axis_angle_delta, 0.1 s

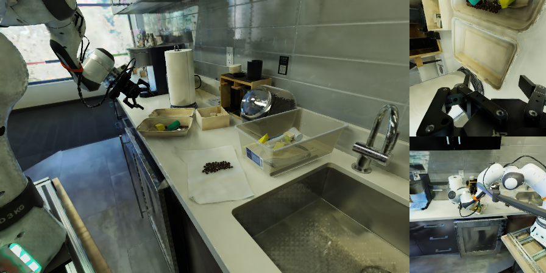R 582 504 98, 61 -35 -71, -59 41 -70, 86. Camera 82 -434 418, 61 65 -46, 71 -70 -5

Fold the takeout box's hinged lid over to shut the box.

position: 0.7 1.3 -0.4; rotation: -0.24 -0.37 0.90 12.9; gripper: 8.7
